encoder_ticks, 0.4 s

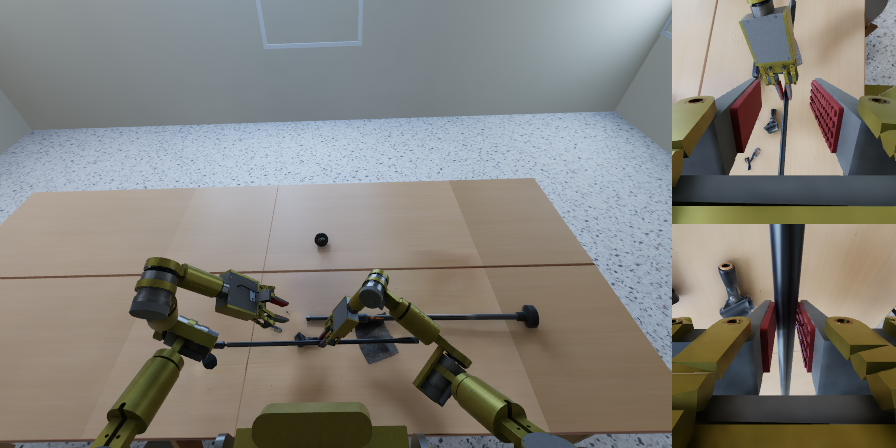R joints -46 105 -139 79 49 -93 -26, 438 32 130, -12 51 -85, -99 -4 11, 15. L joints -161 -95 119 -118 -72 125 -8, 384 122 426, 18 -53 -82, -98 -9 -16, 37. Camera -71 -44 1213, 70 2 -71, -1 -100 -3
1530,3239,472,2948,2601,987,1752,15,221,966,3407,706,1232,3468,1961,37

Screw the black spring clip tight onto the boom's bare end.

1525,3328,385,2779,2547,1113,1754,0,224,969,3403,706,1230,3468,1965,38
